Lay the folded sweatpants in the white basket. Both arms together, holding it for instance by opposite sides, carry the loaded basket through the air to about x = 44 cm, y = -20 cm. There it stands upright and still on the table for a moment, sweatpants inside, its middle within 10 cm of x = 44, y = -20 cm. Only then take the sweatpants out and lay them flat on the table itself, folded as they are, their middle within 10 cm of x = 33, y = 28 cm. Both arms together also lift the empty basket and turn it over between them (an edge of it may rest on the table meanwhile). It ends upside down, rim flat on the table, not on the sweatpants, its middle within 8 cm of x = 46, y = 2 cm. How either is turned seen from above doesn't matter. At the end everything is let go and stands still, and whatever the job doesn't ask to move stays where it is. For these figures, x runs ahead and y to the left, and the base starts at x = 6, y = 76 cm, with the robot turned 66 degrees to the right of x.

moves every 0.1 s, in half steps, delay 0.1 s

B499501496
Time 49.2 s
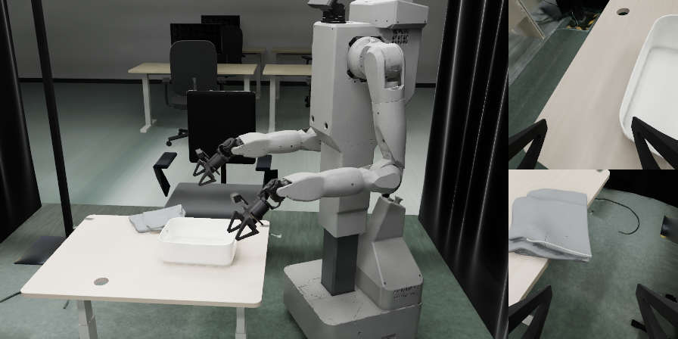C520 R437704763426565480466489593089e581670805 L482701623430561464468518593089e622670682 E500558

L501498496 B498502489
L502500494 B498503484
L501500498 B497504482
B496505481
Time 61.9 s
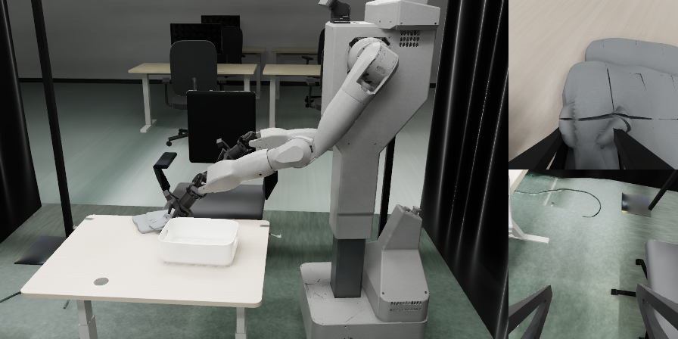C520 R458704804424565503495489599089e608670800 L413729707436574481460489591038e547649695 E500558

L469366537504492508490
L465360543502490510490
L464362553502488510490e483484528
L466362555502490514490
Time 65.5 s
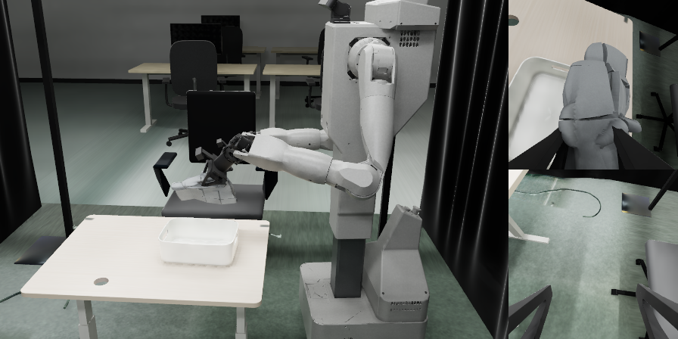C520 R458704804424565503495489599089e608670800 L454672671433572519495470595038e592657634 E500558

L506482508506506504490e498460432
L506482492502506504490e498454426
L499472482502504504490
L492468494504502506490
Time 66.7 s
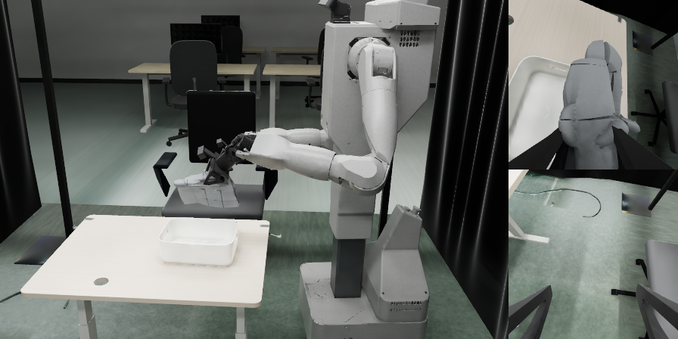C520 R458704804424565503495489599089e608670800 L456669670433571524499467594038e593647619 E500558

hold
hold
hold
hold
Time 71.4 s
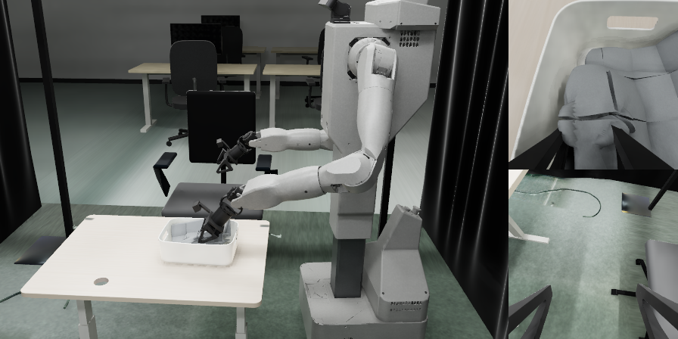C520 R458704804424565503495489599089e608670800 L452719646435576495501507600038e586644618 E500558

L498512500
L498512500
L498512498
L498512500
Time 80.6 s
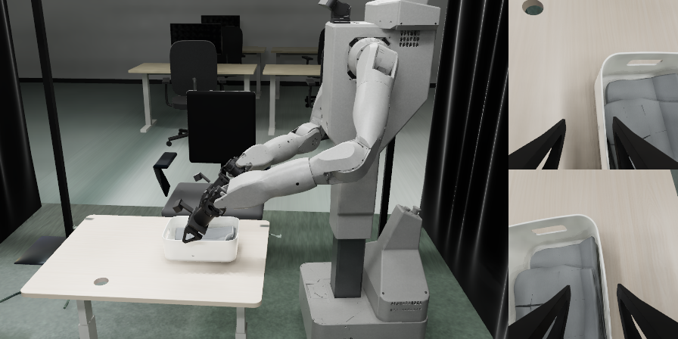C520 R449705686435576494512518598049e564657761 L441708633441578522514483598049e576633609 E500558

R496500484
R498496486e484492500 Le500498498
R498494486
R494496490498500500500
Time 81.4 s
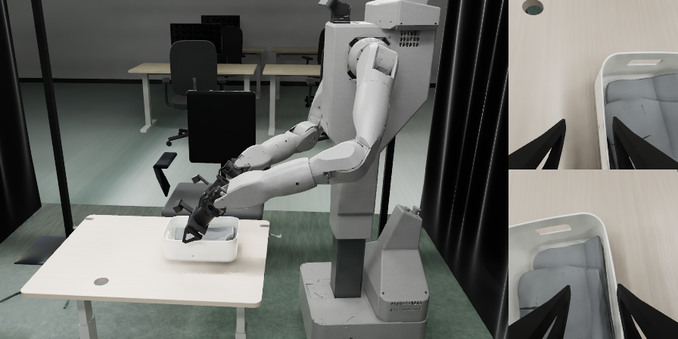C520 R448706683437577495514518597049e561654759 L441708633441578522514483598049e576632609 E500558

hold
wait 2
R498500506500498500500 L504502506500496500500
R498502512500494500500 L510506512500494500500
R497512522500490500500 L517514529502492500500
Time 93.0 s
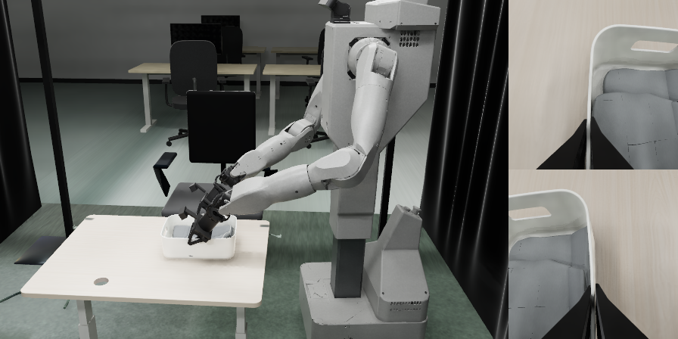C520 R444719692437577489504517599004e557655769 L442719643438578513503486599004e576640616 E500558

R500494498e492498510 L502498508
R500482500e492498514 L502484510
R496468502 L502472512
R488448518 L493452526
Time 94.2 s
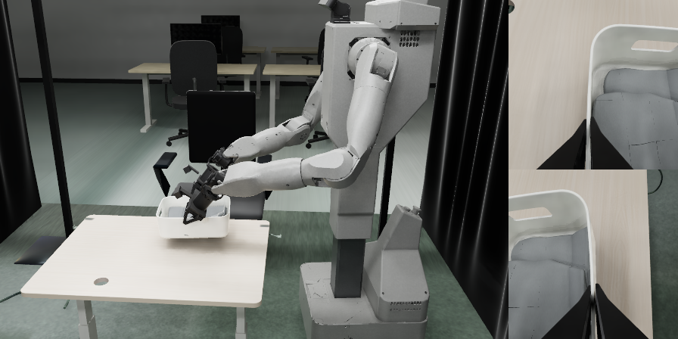C520 R436705711438578488501517599005e554656785 L435707662439578512501486599004e571643623 E500558

R464486565 L468486579504500500497
R464486567 L470488579
R462484569e493496530 L466486583504498500497
R460486571500500502496e491494528 L466486583
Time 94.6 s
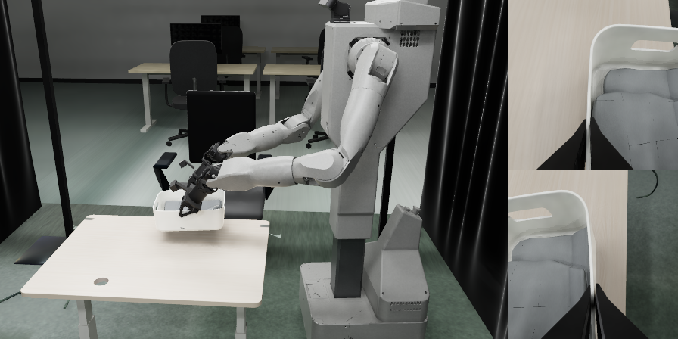C520 R430704724439578486500517598005e553655792 L430706674439578511500486599004e565646632 E500558

R462488569 L466488579
R462492567500500502496 L468492579
R460490569 L468492581506498502497
R460488571500498502496 L468488579
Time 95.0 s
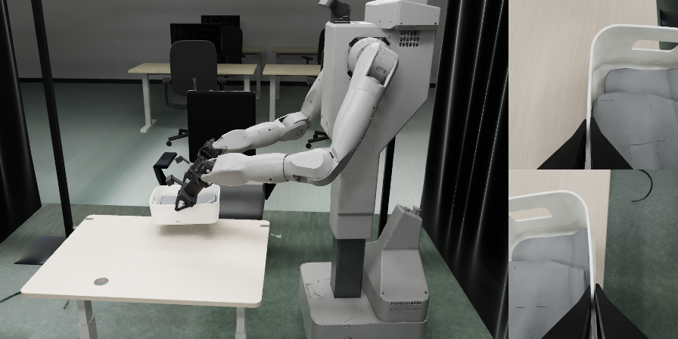C520 R424704737439578486499517599005e551654798 L424706687439578510499486599004e558647642 E500558

R462486563 L470486575
R466488553 L472488563
R473488541 L477488551
R479490533 L483488542
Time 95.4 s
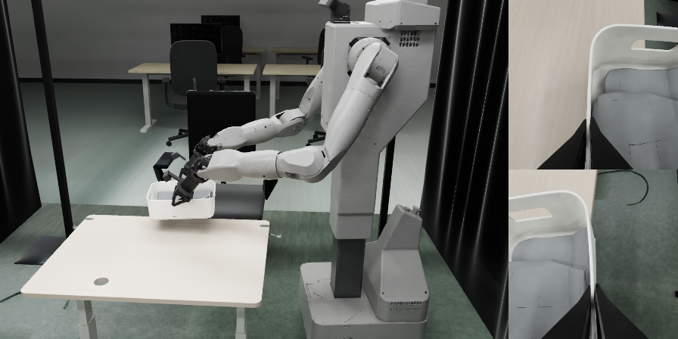C520 R419704747439578485498517599005e548652804 L420706698438578510498486599004e553648651 E500558

R481490529 L485488538504498500497
R483490522 L489490530
R485490520 L489490528e484492506
R486490516e487488520 L489488524e486490502
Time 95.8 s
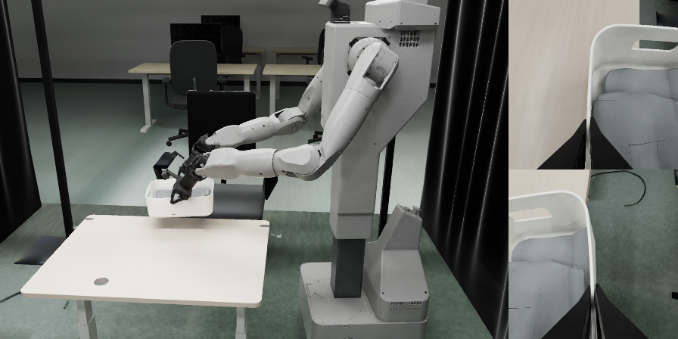C520 R417704752439578486498517599005e547651806 L418706703439578509497486599004e550648655 E500558

R486488516e487488520 L485484520
R484484514 L487486522
R484488518500500502496 L489488526
R488490512 L491490520
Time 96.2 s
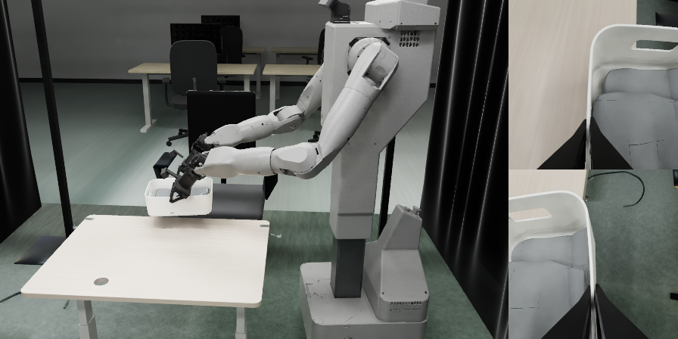C520 R416704755439578486498517599005e546649809 L417706705439579509497486599004e548647656 E500558

R492490506 L494490516
R494490500 L496490512
R494490500 L498490510
R494490500 L498490510
R494490500 L496490510
R494492500 L498492508
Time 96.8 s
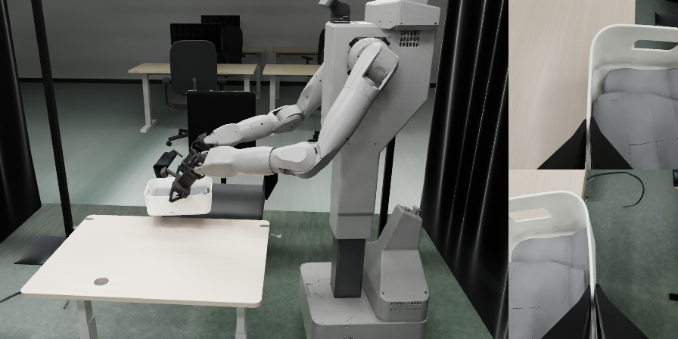C520 R415704756439578485498517599005e545649809 L416705706439578509497486599004e548646657 E500558

R496492500 L498492508
R498496500 L500496506
L500498506
L500500504
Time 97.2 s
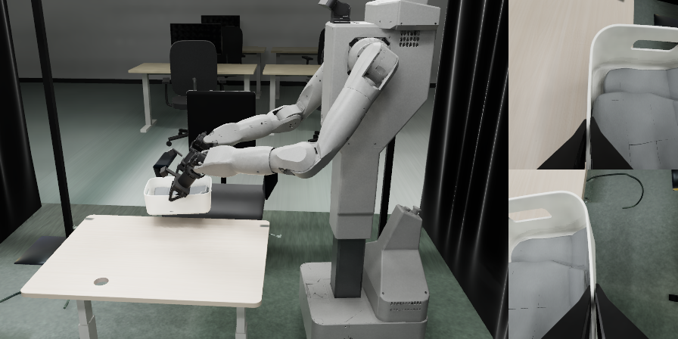C520 R414703756438577486498516599005e545649809 L416705706438578510497485599004e547646657 E500558

L500500504
L500498504
hold
L500500504
hold
B503503501
B507506502
B511509503
B515511503
B516512503
B516512504
B516512504
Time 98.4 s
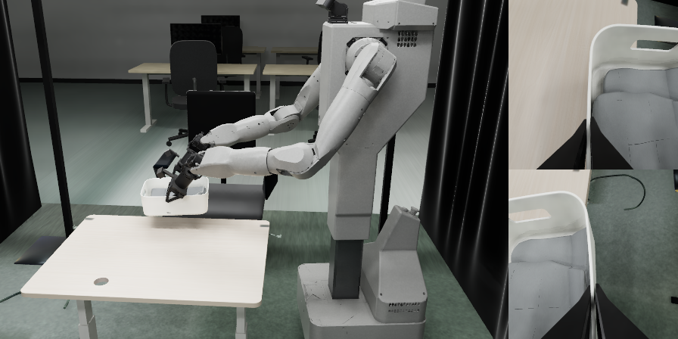C520 R411703753438577485497516599005e541649807 L413705703438578510496484599004e545646654 E500558

B516512503
B516512504
B517512504
B517512503
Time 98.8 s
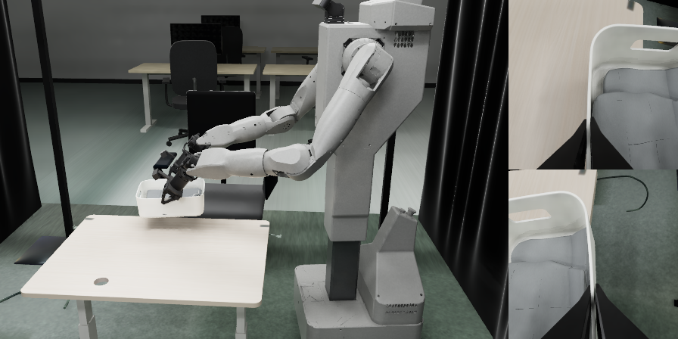C520 R407703748438577485497517599005e537649803 L409704699438578509495484599004e541646651 E500558

B517512503
B516512504
B516512504
B516512504
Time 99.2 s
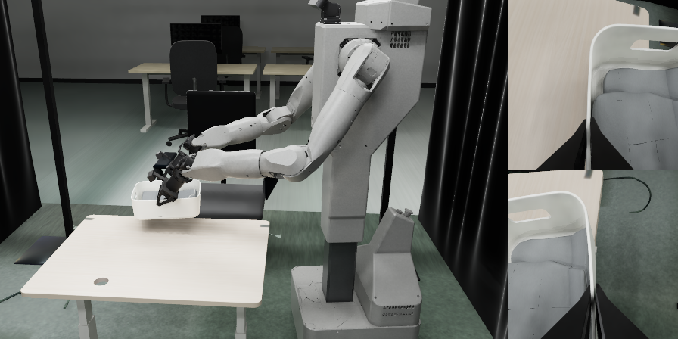C520 R403703744438577485496516599005e532649800 L405705695438578509495484599004e538646648 E500558

B516512504
B516512503
B516512503
B516512503
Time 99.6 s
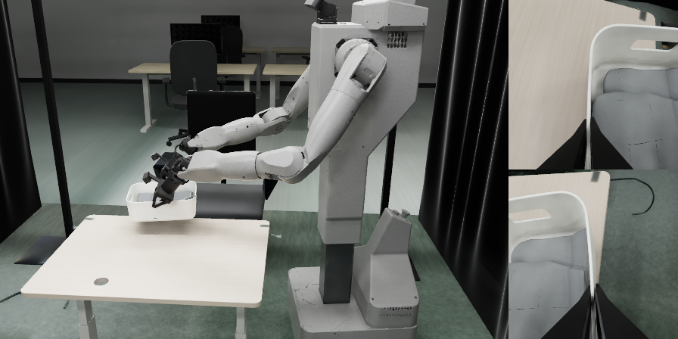C520 R399703740439577484495516599005e528649797 L401705690438578509494484599004e535646644 E500558

B516512504
B516512504
B516512504
B517512503
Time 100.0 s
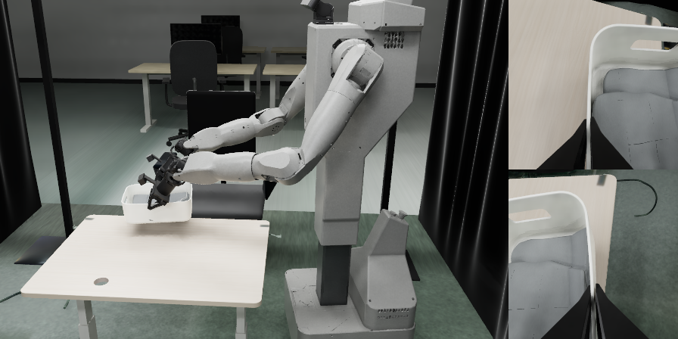C520 R395703735439577484494516598005e523649793 L398705686438578508493484599004e531646641 E500558

B517512503
B517512503
B516513504
B516512504
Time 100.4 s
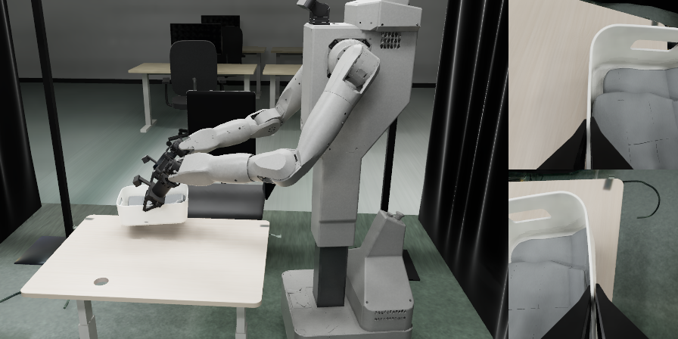C520 R391703731439577483494516598005e519649790 L394705682438578508493484599004e528646638 E500558

B516512504
B516512504
B516512503
B516512503
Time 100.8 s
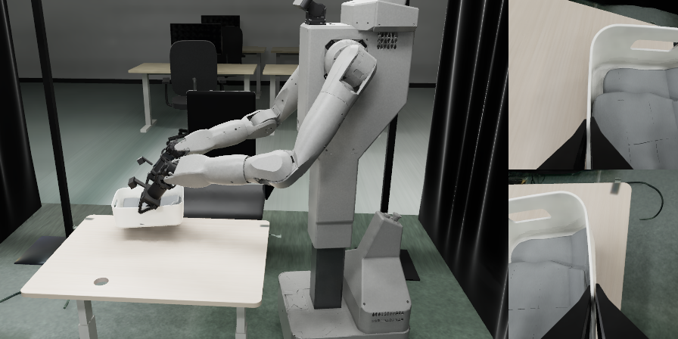C520 R387703726439577483493516598005e515649786 L391705677438578507492484598004e525646634 E500558

B516512504
B517512504
B517512504
B517512504
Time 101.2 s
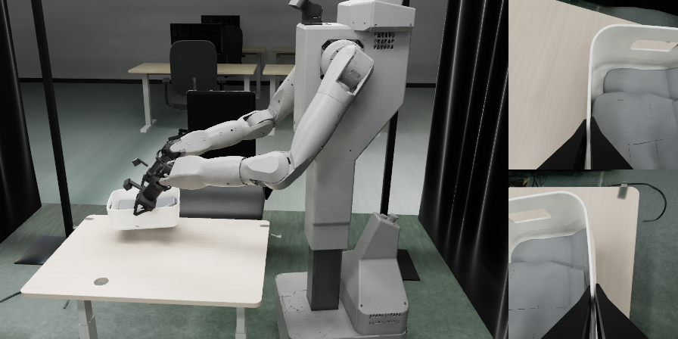C520 R383703722439577482492516598005e510649783 L387705673438578507491484598004e522646631 E500558

B516512503
B516512503
B516512503
B516512504
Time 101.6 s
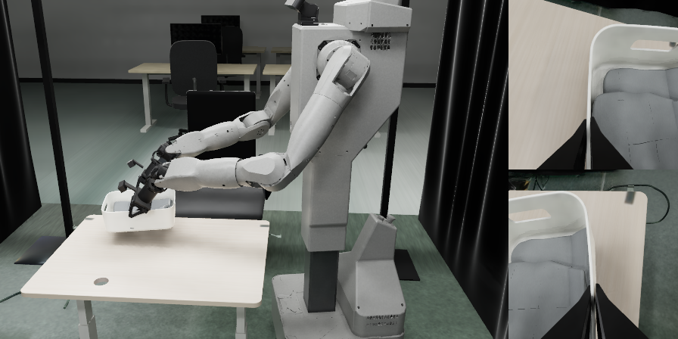C520 R379703717439577482492516598005e506649779 L384705668438578506491484598004e518646627 E500558

B516512504
B516512504
B516512504
B517512503
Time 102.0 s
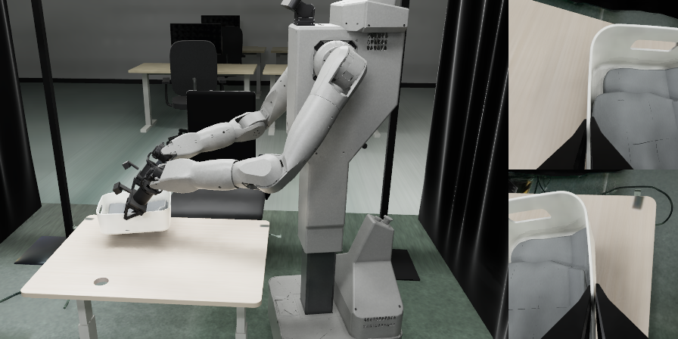C520 R375703713439577481491516598005e502649775 L380705664438578506490484598004e515646624 E500558

B517512503
B517512503
B516512504
B516512504
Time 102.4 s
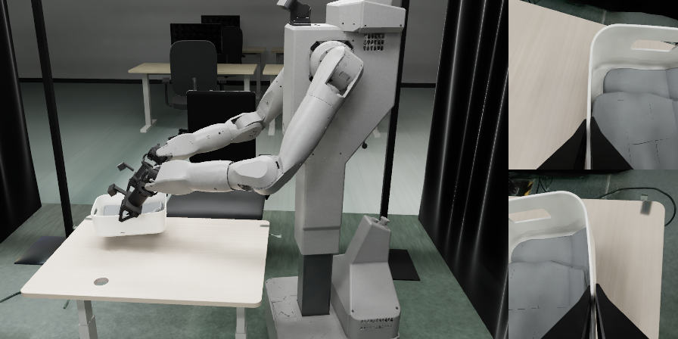C520 R371703708439577481490516598005e498649772 L377705659438578506489484598004e512646620 E500558

B516512504
B516512504
B516512503
B517512503
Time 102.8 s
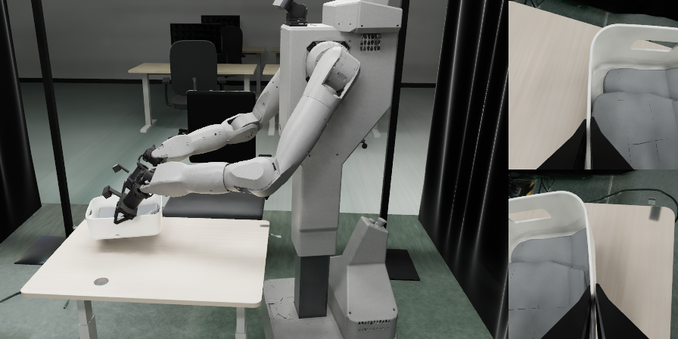C520 R368703704440577481490516598005e493649768 L373705655438578505488484598004e509646617 E500558

B517512503
B517512504
B516512504
B516512504
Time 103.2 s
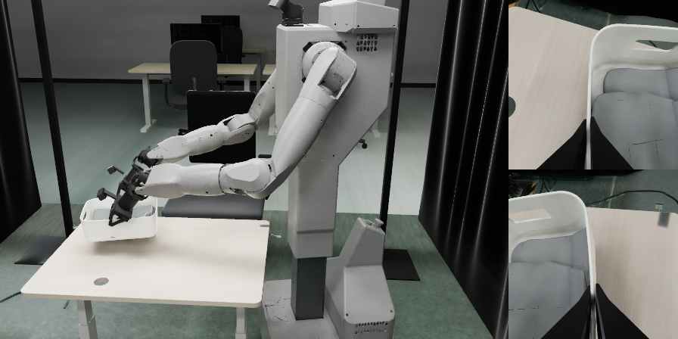C520 R364703699440577480489516598005e489649764 L370705650438578505488484598004e506646613 E500558

B512509503
B508507501
B505504500
hold
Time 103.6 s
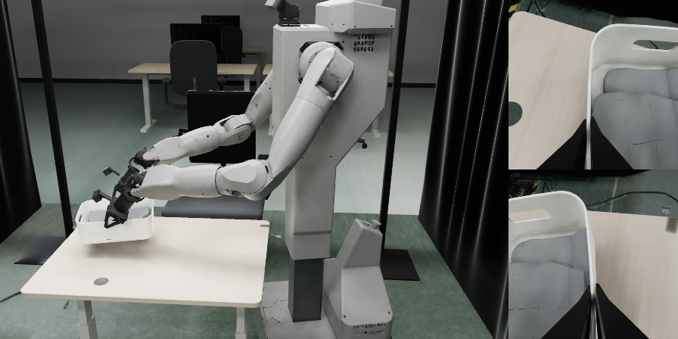C520 R361703696440577480488516598005e486649762 L367705647438578504487484598004e503646610 E500558

hold
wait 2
R498508500 L500510498
R498518498 L498518498
R497538494 L497538494
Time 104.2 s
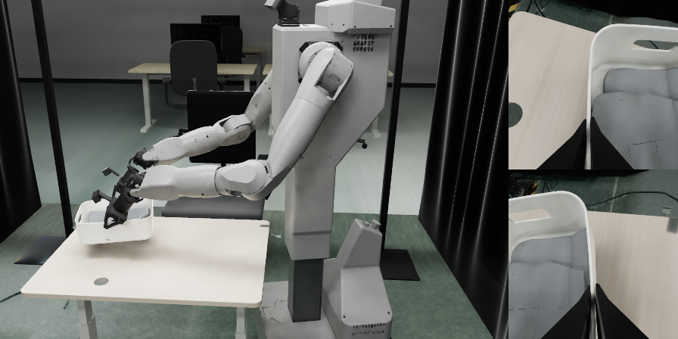C520 R361703695440577480488517598005e486649761 L367705646438578504487484598004e503646610 E500558

R495546495 L497546492
R497538494 L497540492
R496530498 L499532496
R494522497 L496524498
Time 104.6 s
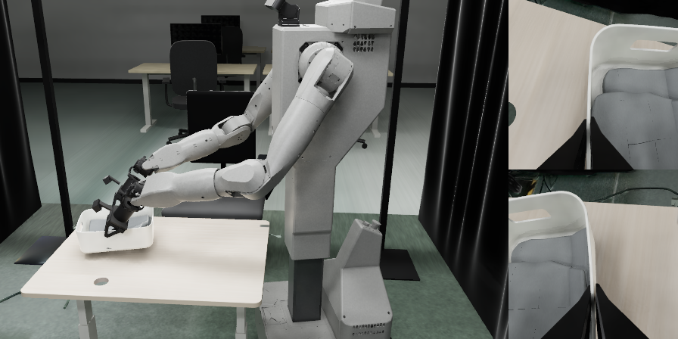C520 R361711694440578480488517598005e485649758 L367713645438578505487484598004e502646612 E500558

R494518497 L494520497
R496516498 L496518498
R496512499 L498512498
R496510499 L498510498
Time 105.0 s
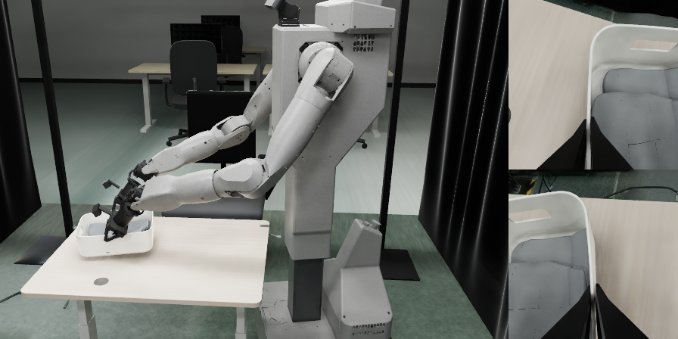C520 R360716694440577479488517598005e485648756 L367718645438578505487484598004e501646614 E500558

R496510499 L498512500
R496512501 L498514500
R498508502 L498508500
R498506502 L500508500
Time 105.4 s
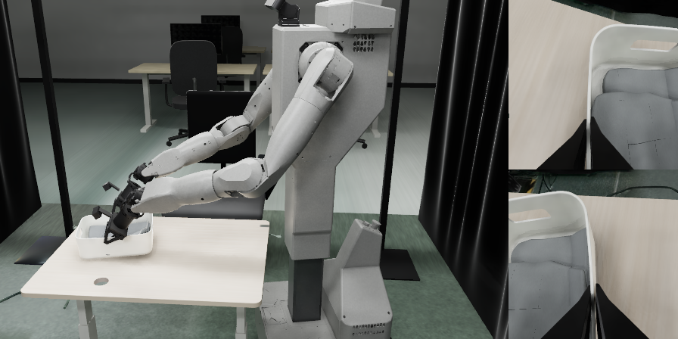C520 R360718694440577479488517598005e484648755 L366719645438578504487484598004e501646615 E500558

R500508502 L502510500
R502508502 L502510498
R502506502 L502508498
R504506502 L504508499
